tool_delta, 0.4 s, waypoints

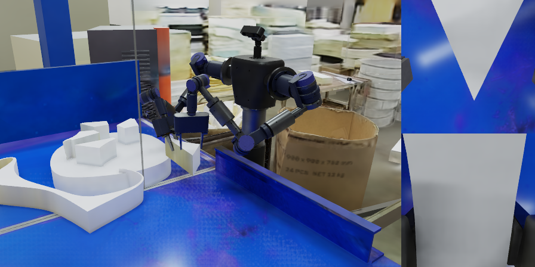R -133 710 1729, 34 87 -36, -74 1 -67, 32. L -46 638 1572, -3 99 13, 99 1 15, 89. Camera 931, 0 34 94, 100 0 0

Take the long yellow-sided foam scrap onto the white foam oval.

R411464436494500509468 L475491501516501502501
